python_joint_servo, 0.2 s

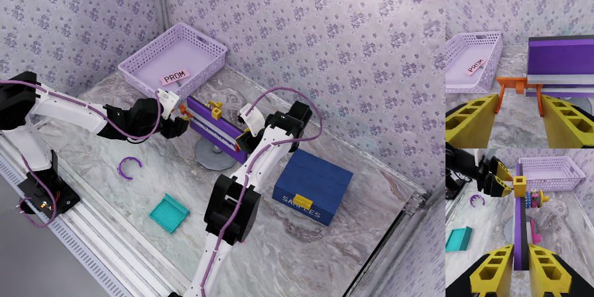R joints 11 129 122 -71 -51 -74, 444 -90 177, 0 78 -62, 100 0 -1, 18. L joints -36 92 48 10 -32 -18, 400 138 129, 88 4 -48, 3 -100 -3, 58. Camera -68 -481 1057, 42 38 -82, 67 -74 -1
right.servo_j([0.189, 2.245, 2.138, -1.237, -0.883, -1.286])
right.gripper.move(0.018)
left.servo_j([-0.626, 1.603, 0.831, 0.172, -0.551, -0.310])
left.gripper.move(0.058)

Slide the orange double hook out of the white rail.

right.servo_j([0.188, 2.245, 2.139, -1.243, -0.884, -1.289])
left.servo_j([-0.600, 1.584, 0.805, 0.195, -0.517, -0.278])
left.gripper.move(0.053)
